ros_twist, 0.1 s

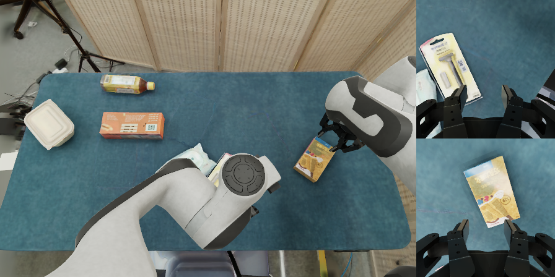R 538 -380 156, -10 12 -99, -84 -55 1, 47. L 354 -100 159, 5 -9 -99, -83 -56 1, 47. Camera 246 -19 852, 37 2 -93, 6 -100 0

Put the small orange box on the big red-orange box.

right_twist: {linear: {x: 0.054, y: -0.040, z: -0.049}, angular: {x: 0.07, y: 0.04, z: 0.25}}
right_gripper: {position: 0.047}
left_twist: {linear: {x: 0.037, y: -0.140, z: -0.049}, angular: {x: -0.04, y: 0.00, z: 0.21}}
left_gripper: {position: 0.047}
